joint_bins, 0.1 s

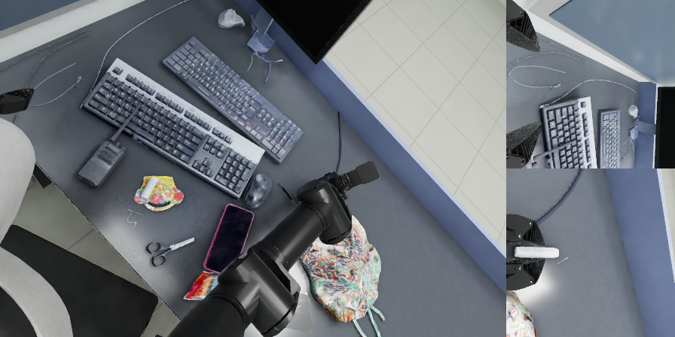R joints -46 -18 -14 -39 -19 32 -22, 651 -572 11, 55 -50 -67, -67 -74 0, 14. L joints 23 23 19 -157 62 73 32, 380 229 173, 81 -12 -58, -14 -99 0, 92. Camera 113 -159 848, 46 -15 -88, 39 -85 35

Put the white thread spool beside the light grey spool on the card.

128 128 128 128 128 128 128 0 128 128 128 128 128 128 128 255
